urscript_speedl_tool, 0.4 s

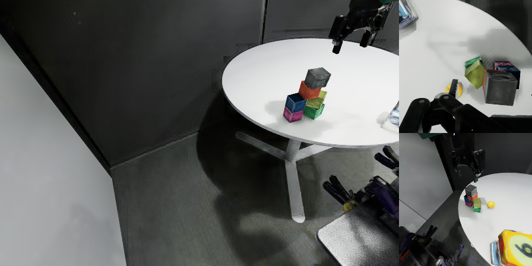R 426 307 618, 2 100 -4, -97 1 -23, 88. Camera 614, -8 70 71, 99 11 0

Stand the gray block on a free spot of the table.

speedl(in_tool([-0.032, 0.023, 0.027, -0.01, -0.06, 0.07]), a=5)
rq_move(0)
